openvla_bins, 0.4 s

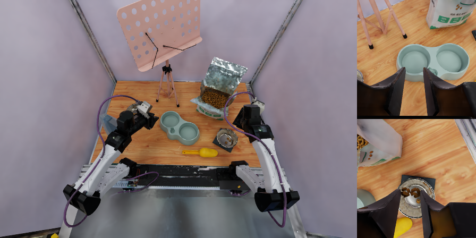R 344 14 833, 25 -28 93, 89 45 -11, 32. L -130 -16 816, 61 -52 60, 78 53 -33, 30. Camera 941, -1 -51 -86

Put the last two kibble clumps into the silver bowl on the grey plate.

122 157 149 130 137 129 79 128 128 128 128 128 128 90
